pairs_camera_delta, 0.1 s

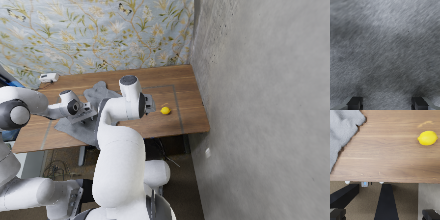R -150 24 795, -2 51 86, 99 -10 8, 78. L -611 85 1101, 14 71 69, 90 -39 22, 50. Camera 1016, -1 -50 -87

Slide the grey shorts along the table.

L: position x=-2 y=+0 z=+0 rotation rx=+0.0 ry=+0.1 rz=-0.2 grip=-1
